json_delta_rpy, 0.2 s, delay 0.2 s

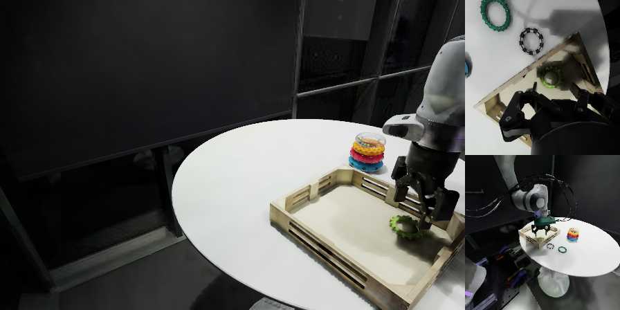R 465 33 49, 0 0 -100, -86 50 0, 82. Camera 280 560 436, 77 -42 -47, -50 -86 -5

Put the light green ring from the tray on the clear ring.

{"arm": {"position": {"x": 0.7, "y": 0.2, "z": 1.5}, "rotation": {"roll": 0.0, "pitch": -0.3, "yaw": 0.0}}}
